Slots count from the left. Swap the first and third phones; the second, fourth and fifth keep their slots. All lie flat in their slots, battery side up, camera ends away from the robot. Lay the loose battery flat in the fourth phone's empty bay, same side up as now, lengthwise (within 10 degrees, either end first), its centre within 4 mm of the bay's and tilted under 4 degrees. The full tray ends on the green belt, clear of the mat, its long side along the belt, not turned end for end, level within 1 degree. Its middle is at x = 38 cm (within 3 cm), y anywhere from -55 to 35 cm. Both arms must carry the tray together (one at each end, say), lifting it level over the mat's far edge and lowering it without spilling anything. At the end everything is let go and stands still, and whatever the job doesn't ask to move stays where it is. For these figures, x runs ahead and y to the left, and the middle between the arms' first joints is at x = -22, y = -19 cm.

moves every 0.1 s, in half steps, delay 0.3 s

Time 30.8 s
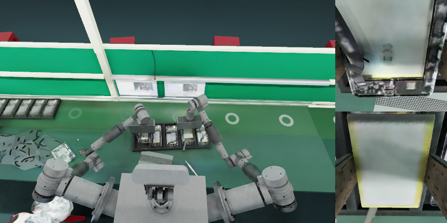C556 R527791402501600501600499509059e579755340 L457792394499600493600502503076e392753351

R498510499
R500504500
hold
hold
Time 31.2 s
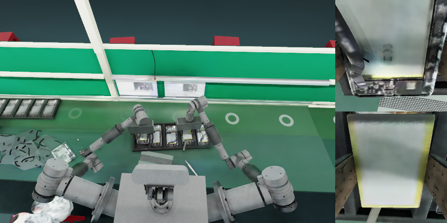C556 R526794402500600501599500511059e579756339 L456793394499600493600502503076e390754350

hold
R498504499 L495502496
R497508501 L490504492
R496510500 L484508485
R496512500 L480510481
R498512499 L484512487
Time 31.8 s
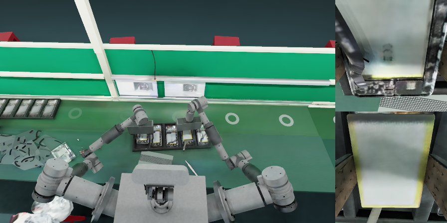C556 R526795402499600501599500511059e579756338 L455793393499600493600501503076e389754349

R500512500 L488512491
R500510500 L493512497
R498508499 L495512502
R498506499 L497508501
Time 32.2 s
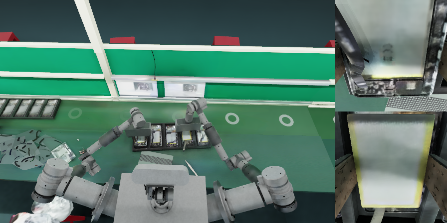C556 R526797402499600501599500511059e579756338 L452795390499600493600501503076e386756346

hold
R500500500500500500514 L500500500501500498514
hold
R500500500500500500494
